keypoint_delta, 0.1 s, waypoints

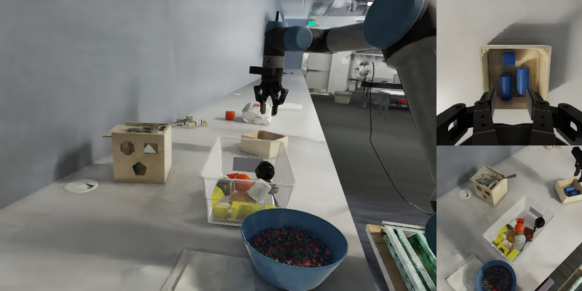R 196 187 1099, 0 100 0, -75 0 66, 37. Camera 350, 1 29 96, 100 -5 0

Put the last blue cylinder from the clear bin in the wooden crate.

done
